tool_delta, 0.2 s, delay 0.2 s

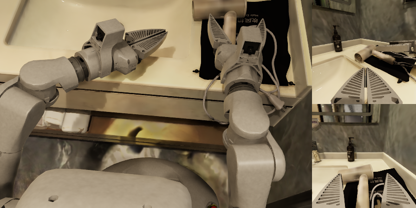R 205 566 508, 12 22 97, 99 0 -12, 119. L 16 595 488, 75 27 60, 62 -1 -78, 2. Camera 1111, 0 90 43, 100 0 0

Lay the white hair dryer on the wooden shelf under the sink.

R496500506499498500460 L500500500500500500499
